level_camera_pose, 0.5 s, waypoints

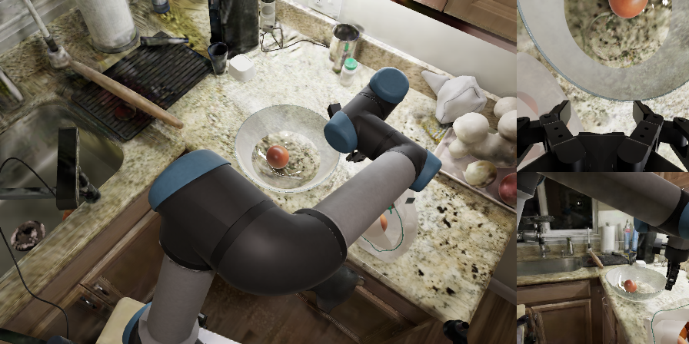R 234 874 607, -11 98 17, -23 -19 95, 72. Camera 1010, 0 86 51, 100 0 0
R558718402489598517477481595072

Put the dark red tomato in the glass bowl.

R592721369497597526490474596072
